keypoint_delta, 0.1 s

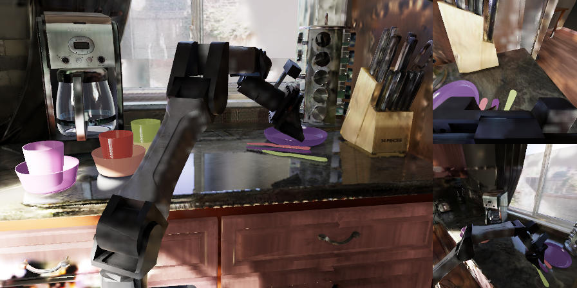R 207 237 919, 86 51 -2, -8 9 -99, 40. Camera 298, 0 27 96, 100 0 0

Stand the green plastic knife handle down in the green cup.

R504506499500502493500500502
